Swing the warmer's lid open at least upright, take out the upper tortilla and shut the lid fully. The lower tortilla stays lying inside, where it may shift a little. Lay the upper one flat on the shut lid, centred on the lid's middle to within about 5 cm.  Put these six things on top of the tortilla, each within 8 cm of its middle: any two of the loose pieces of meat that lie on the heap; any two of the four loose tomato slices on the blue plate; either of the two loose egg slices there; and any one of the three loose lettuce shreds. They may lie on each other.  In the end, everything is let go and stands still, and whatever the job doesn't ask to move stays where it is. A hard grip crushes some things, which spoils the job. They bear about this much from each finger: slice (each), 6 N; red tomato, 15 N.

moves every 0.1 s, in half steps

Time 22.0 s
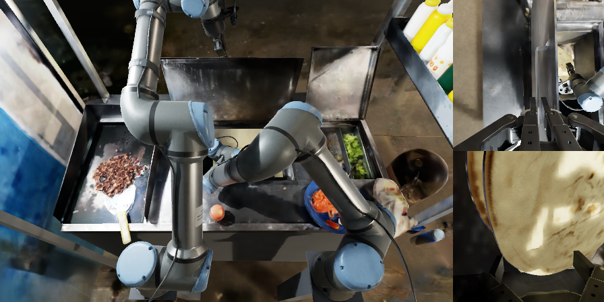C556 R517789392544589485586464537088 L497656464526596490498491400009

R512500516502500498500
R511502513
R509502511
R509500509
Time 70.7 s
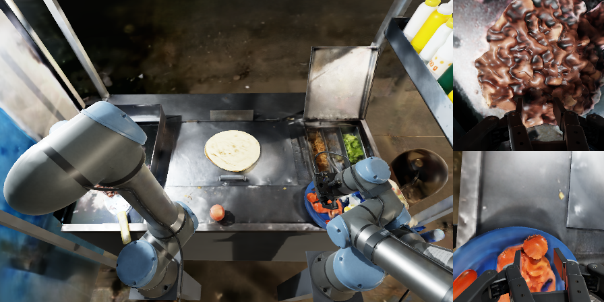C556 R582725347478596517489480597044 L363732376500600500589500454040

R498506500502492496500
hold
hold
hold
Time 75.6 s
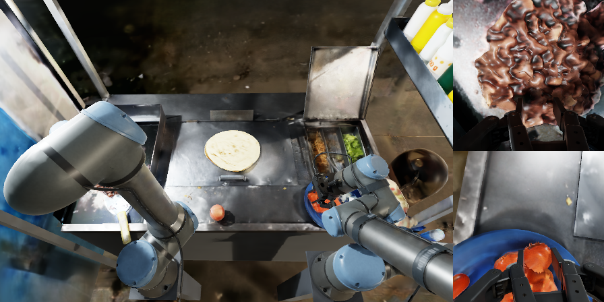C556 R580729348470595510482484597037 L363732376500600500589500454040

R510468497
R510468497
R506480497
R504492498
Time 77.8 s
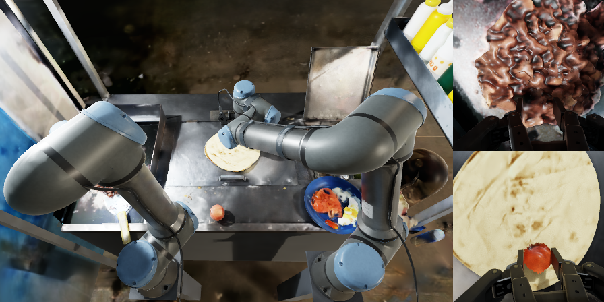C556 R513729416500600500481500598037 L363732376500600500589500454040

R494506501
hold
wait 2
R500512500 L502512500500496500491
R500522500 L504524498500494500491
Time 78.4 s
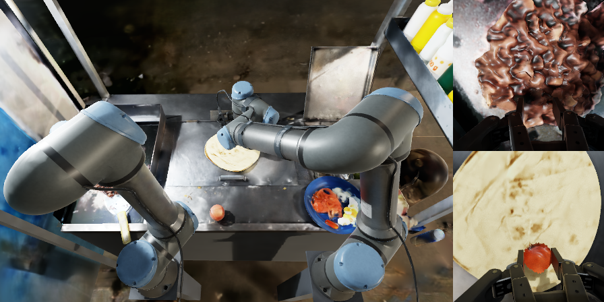C556 R512730417500600500481500598037 L363733376500600500589500455035

R500530500 L504532498500494500493
R502528498 L504528498500496500500
R502524498 L504524500
R500520498 L504520500
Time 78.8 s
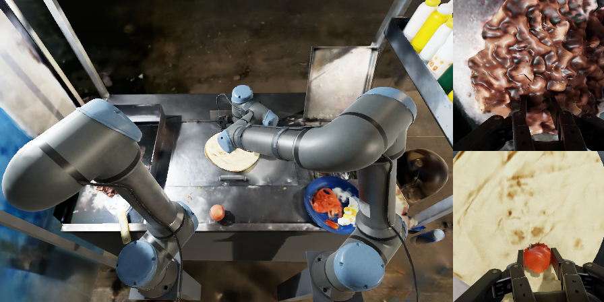C556 R512734417500600500481500598037 L364738376500600500590500457032

R500514498 L502514500
R500510498 L500510500
R502504498 L502506500
L502504500
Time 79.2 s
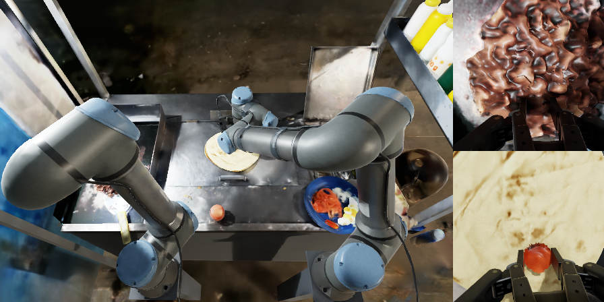C556 R512736417500600500481500598037 L364739376500600500590500457032

R500502498500500500509 L502502498500500500484
R500502498500500500509 L502502498500500500484
R500500500500500500509 L502502500500500500486
L504500498500500500495
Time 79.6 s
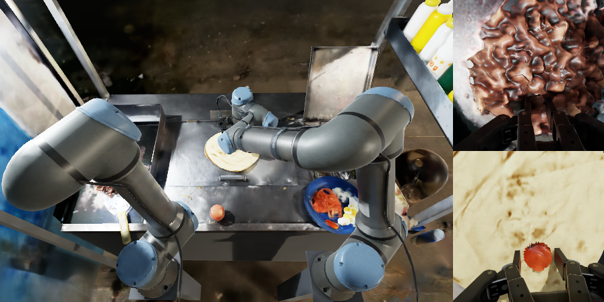C556 R512736416500600500481500598046 L364739376500600500590500457021

L502502498500500500495
L504496498500500500495
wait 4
R500494500 L500496500
R500486500 L500494500
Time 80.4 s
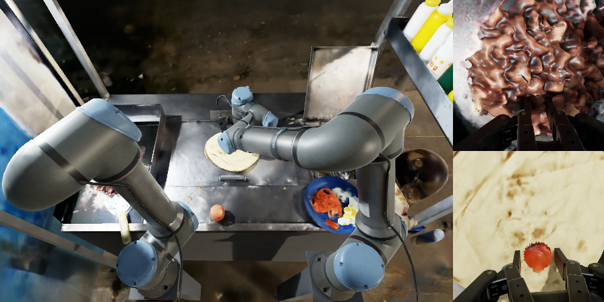C556 R512736416501600500481500598046 L365739376500600500590500457021

R500486500 L500492500
R500480502 L500484500
R500478500 L500474500
R500472500 L498466500
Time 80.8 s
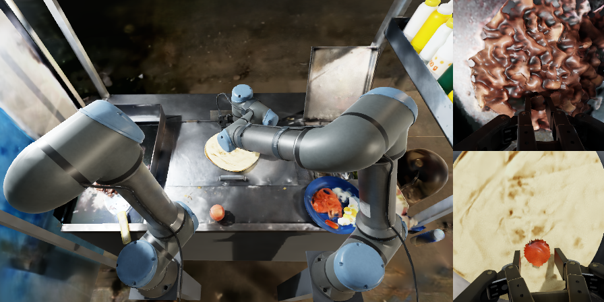C556 R512733416501600500481500598046 L365736376500600500590500457021

R500474500 L498466500
R500476502 L498470502
R500484502 L498482502
R500492500 L498494500
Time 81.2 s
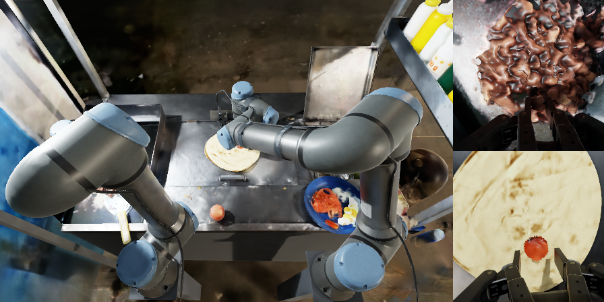C556 R512730416501600500481500598046 L365731376500600500590500457021

hold
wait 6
R511494495500504500500
R543480477500514500500
R590464450500528500500
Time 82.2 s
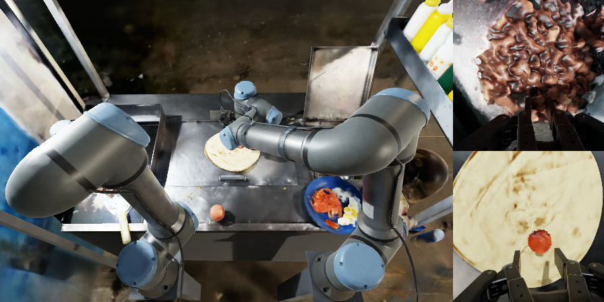C556 R517727414500600500486500599046 L365731376500600500590500457021

R637452417500540500500
R666452390500548500500
R685460365500556500500
R691476345500560500500
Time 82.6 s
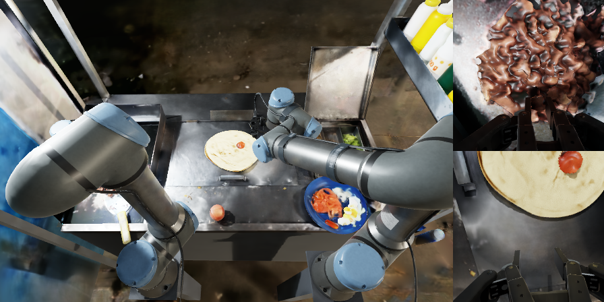C556 R548719393501600500518500598046 L365731376500600500590500457021

R689496331500562502500
R673516329500560502500
R650532336500556500500
R621540357500548500500
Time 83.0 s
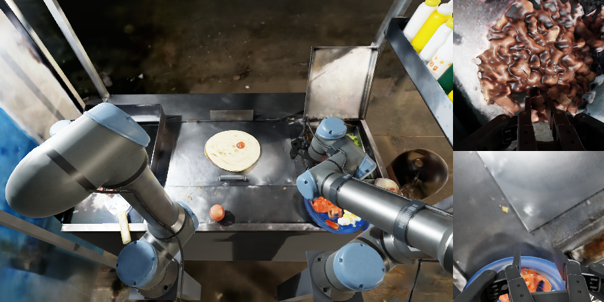C556 R578722362500600500552500585046 L365731376500600500590500457021

R589540390500536500500
R554530432500522500500
R522514470500510500500
R505504493
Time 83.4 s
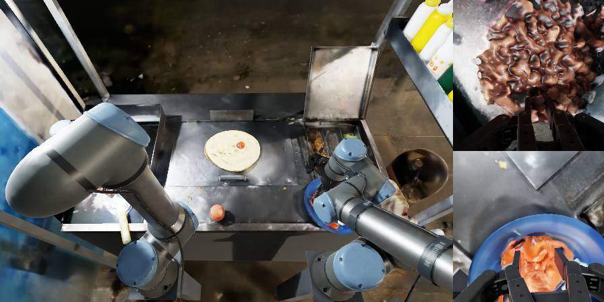C556 R588727350500600500563500578046 L365731376500600500590500457021

hold
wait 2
L520490514
L571462545
L640428577
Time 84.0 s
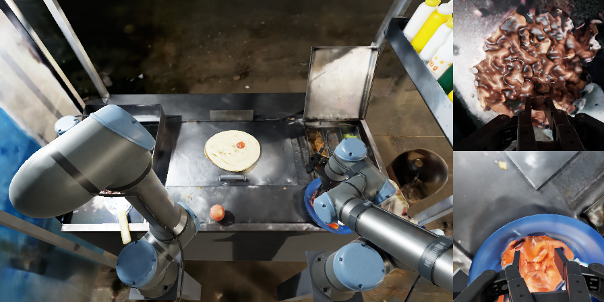C556 R588727350500600500563500577046 L372727380500600500590500457021

L695400587
L717394570
L700404544
L641436518
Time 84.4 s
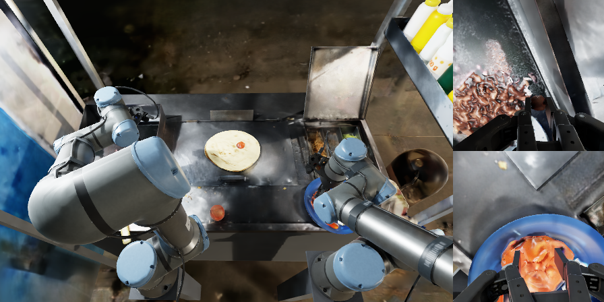C556 R588727350500600500563500577046 L408709392500600500590500457021

L566470506
L516492502
hold
hold
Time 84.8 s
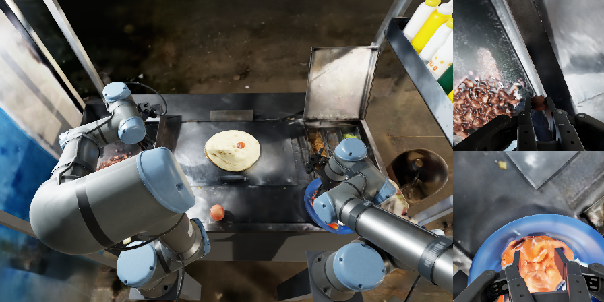C556 R588727350500600500563500577046 L414707392500600500590500457021

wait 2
L513504510
L550512538
L604524575
L663538602
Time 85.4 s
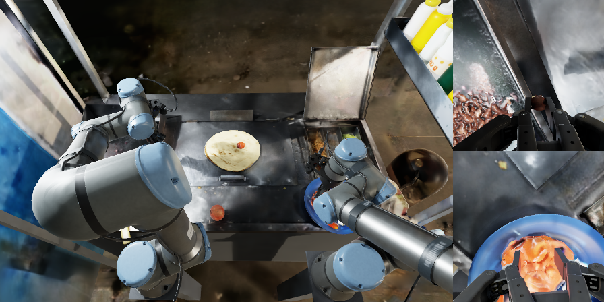C556 R588727350500600500563500577046 L426710401500600500590500457021

L713554605
L751568592
L766576565
L756574536
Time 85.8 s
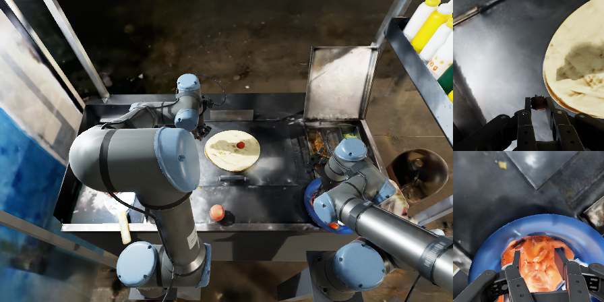C556 R588727350500600500563500577046 L464720415500600500590500457021

L712564511
L639544498
L563522497
L516506500
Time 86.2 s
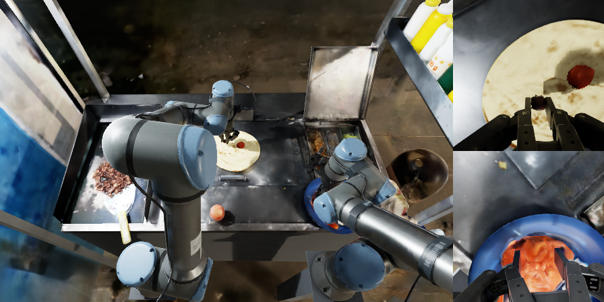C556 R588727350500600500563500577046 L494729416500600500590500457021

hold
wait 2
R502512500 L500510500
R502524500500496500500 L500520500
R502532498 L500528498
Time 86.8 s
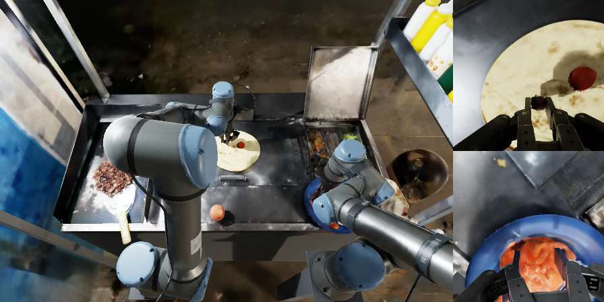C556 R588730350500600500563500578046 L494731417500600500590500457021

R502530498500494500500 L500526498
R502520498 L500518498
R502516500 L500516498
R500514500 L500516498
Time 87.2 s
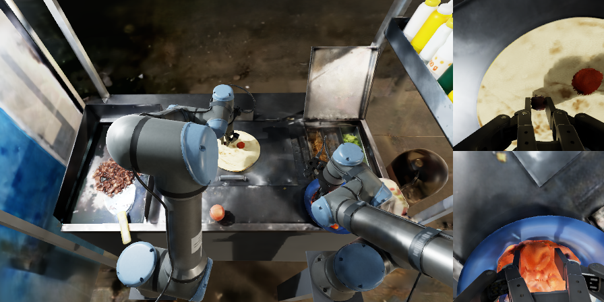C556 R588734350500600500561500579046 L494734417500600500590500457021

R500512500 L500514498
R500508500 L500508498
L500504498
hold
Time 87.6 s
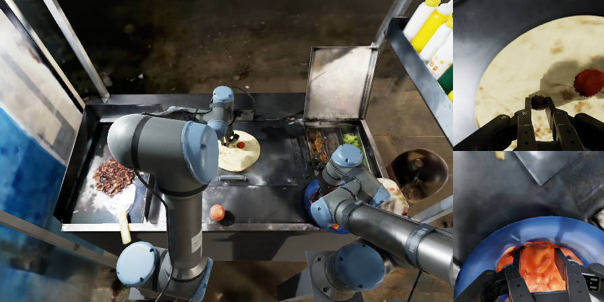C556 R588735350500600500561500579046 L494736417500600500590500457021

R500500500500498500493 L500502498500500500514
R500500500500498500493 L500502498500500500511
R500500500500500500493 L500502500500500500511
hold
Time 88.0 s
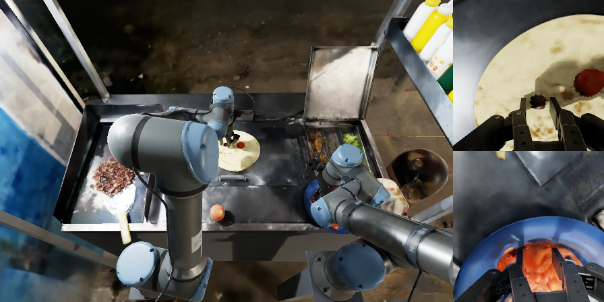C556 R588735350500600500561500579039 L494736416500600500590500457032

hold
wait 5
R500496500 L500492500
R500492500 L500486500
R500492500 L500484500
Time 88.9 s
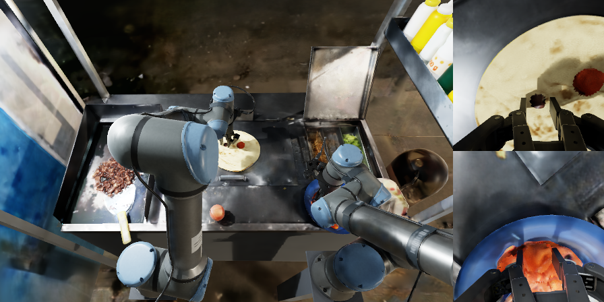C556 R588735349500600499561500579039 L494735417500600500590500457032

R500482502 L500482500
R500474502 L500478500
R498464504 L500474500
R498466504 L500474500
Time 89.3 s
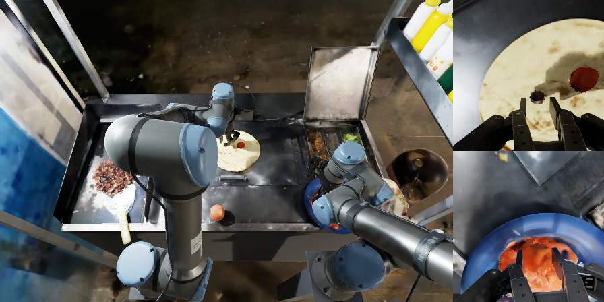C556 R588730349500600499561500579039 L494731417500600500590500457032

R498468502 L500476500
R500482502 L500484500
R500492502 L500492500
hold
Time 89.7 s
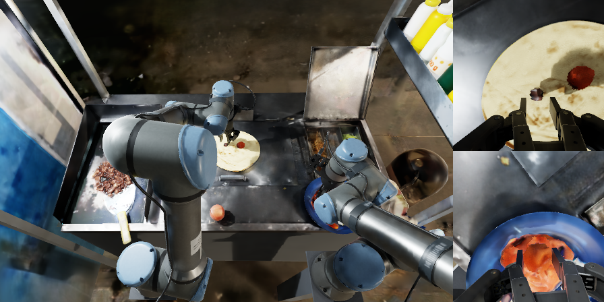C556 R588727350500600500561500579039 L494729417500600500590500457032

R498498502
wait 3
L494498499
L480494500500504500500
L457486503500508500500
L435478503500514500500
L415470502500516500500
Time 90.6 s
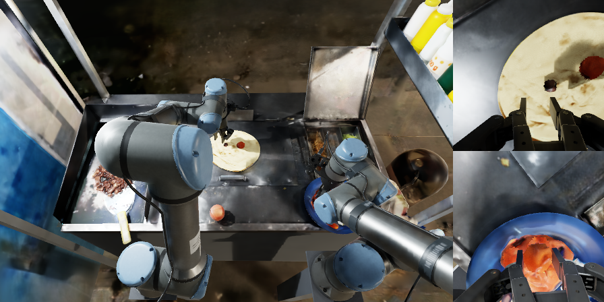C556 R588727350500600500561500579039 L486726417500600500588500452032

L400466498500520500500
L386462493500522500500
L377460486500526500500
L372458479500528500500
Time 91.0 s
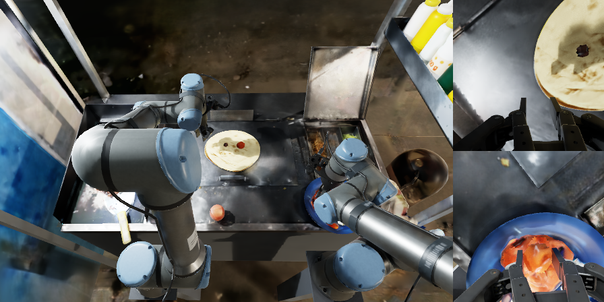C556 R588727350500600500561500579039 L465719415500600500580501440032

L370458473500528500500
L371458465498528500500
L374460457498528500500
L381464452500530498500
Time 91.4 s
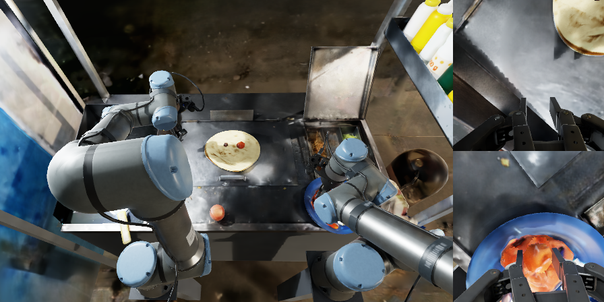C556 R588727350500600500561500579039 L441711409500600500567500426032

L389468449500528498500
L399470448500526500500
L412474447500524500500
L423478449500522500500
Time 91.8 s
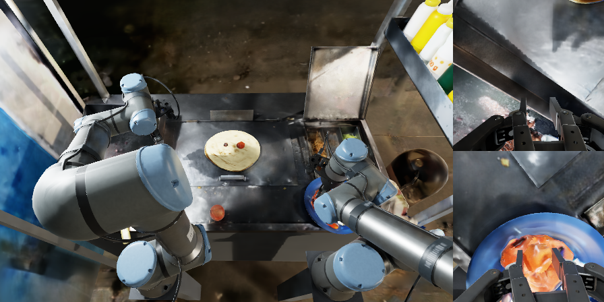C556 R588727350500600500561500579039 L423706399500600500554500416032

L437484454500520500500
L450488462500516500500
L463492472500512500500
L478494481500506500500
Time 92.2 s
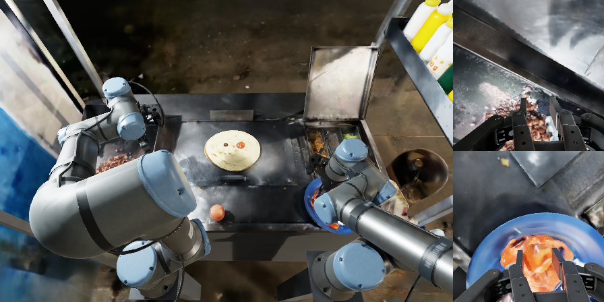C556 R588727350500600500561500579039 L415703393500600500546500411032

L491498493
hold
hold
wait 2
L496504500500502500500
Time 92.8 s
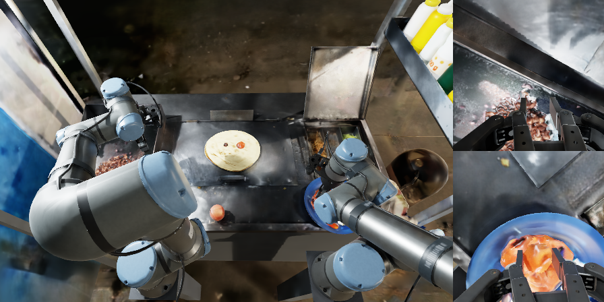C556 R588727350500600500561500579039 L414703392500600500545500411032

L486512498500506500500
L472522497500514500500
L457534493500520500500
L445544488500528500500
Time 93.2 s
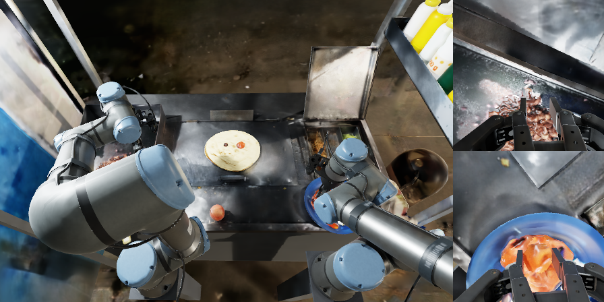C556 R588727350500600500561500579039 L408707391500600500536500407032

L438552483500532500500
L434556480500536500500
L430558476500536500500
L431558470500538500500
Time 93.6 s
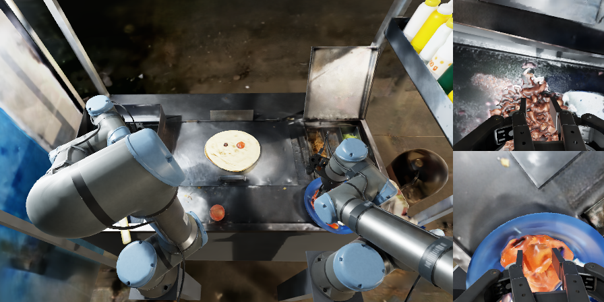C556 R588727350500600500561500579039 L395718388500600500515500401032

L433558466500538500500
L438556465500536500500
L444552465500534498500
L452544466500530498500
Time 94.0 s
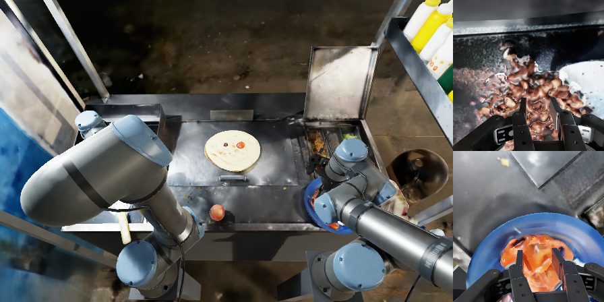C556 R588727350500600500561500579039 L384727381500600500492500400032

L461536471500526500500
L473528477500518500500
L484518486500512500500
L493508493
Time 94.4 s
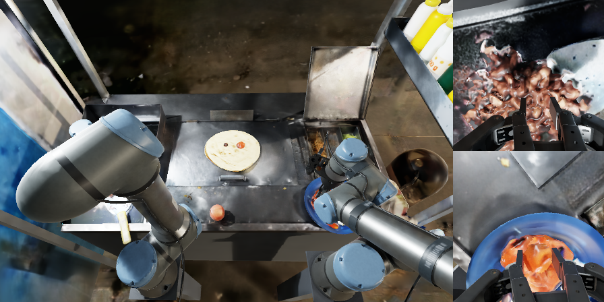C556 R588727350500600500561500579039 L379732377500600500481500402032

hold
hold
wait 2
R491494511
R463482542
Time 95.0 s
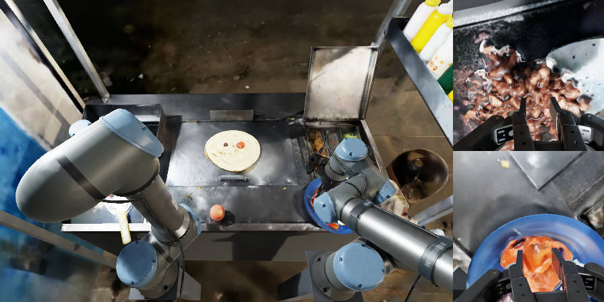C556 R587726351500600500561500579039 L379732377500600500480500402032

R420470583
R373464620
R332466644
R297480651
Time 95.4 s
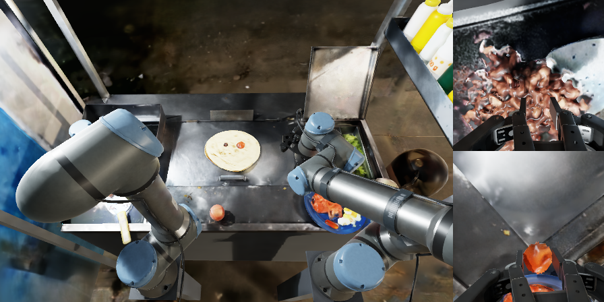C556 R567720370500600500561500579039 L379732377500600500480500402032

R274500645
R262522627
R269538602
R292550574
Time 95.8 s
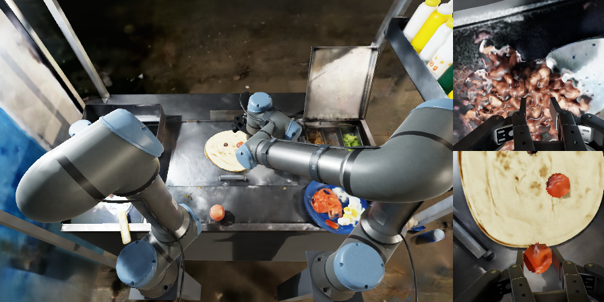C556 R520723396500600500561500579039 L379732377500600500480500402032

R335548549
R394536528
R454518511
R492508501
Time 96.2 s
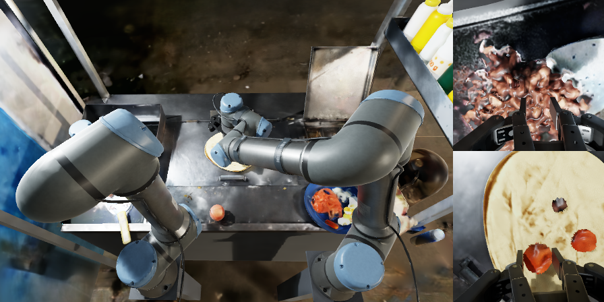C556 R502729401500600500561500579039 L379732377500600500480500402032

hold
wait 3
R502512500 L500512500
R502522500 L500524500500504500500
R500528500 L500532500
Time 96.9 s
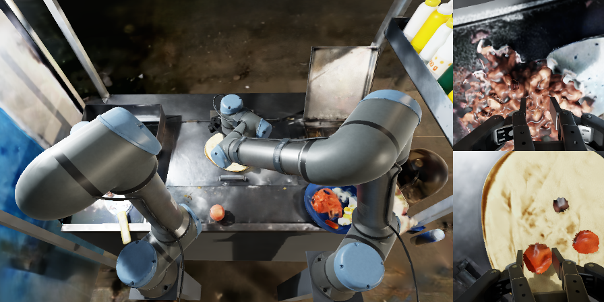C556 R502731401500600500561500579039 L379735377500600500479500402032

R500526500 L498530502500506500500
R500518500 L498520502
R502518498 L500516500
R502518498 L500514500
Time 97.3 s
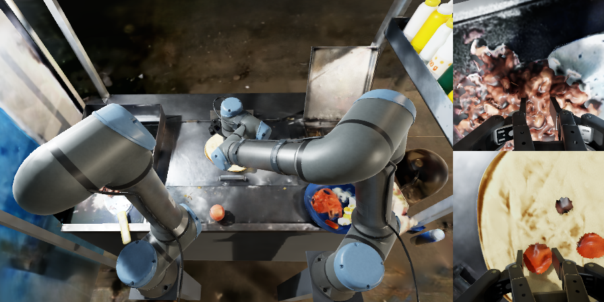C556 R502735401500600500561500579039 L379739377500600500477500403032

R502516500 L500514500
R500508500 L500508500
hold
hold
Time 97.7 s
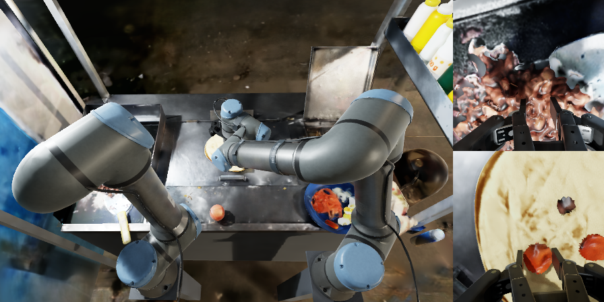C556 R502736401500600500561500579039 L379740378500600501477501403032

R500502500500500500507 L500502498498500500486
R500502500500500500507 L500502498498500500486
R500502500500500500507 L502500498500500500487
L500500500
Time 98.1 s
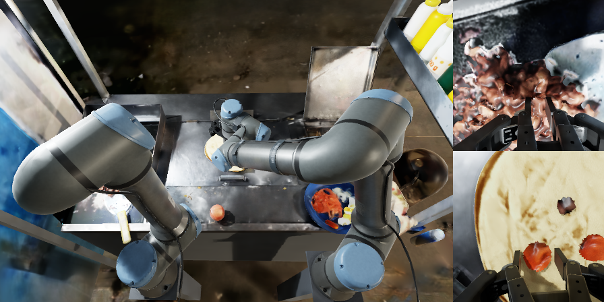C556 R502736401500600500561500579046 L379739377500600500477500403021

L500500500
L500496498
hold
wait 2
R500492500 L500492500
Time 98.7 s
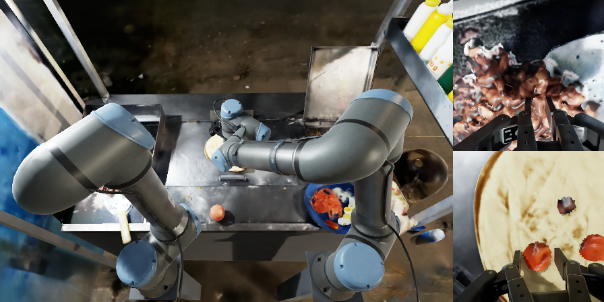C556 R502736401500600500561500579046 L379739377500600500477500403021

R500484500 L500486500
R500472500 L498476502
R498464502 L498472502
R498464502502500500490 L500468502
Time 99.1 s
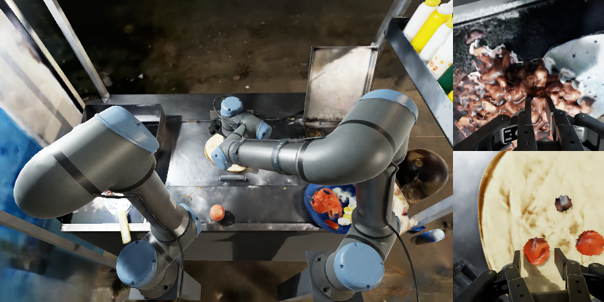C556 R502733400500600499561500579046 L379736377500600500477500403021

R498468502500500500490 L500468500
R496478504500500502491 L500480500
R496488504 L500492500
R498494502
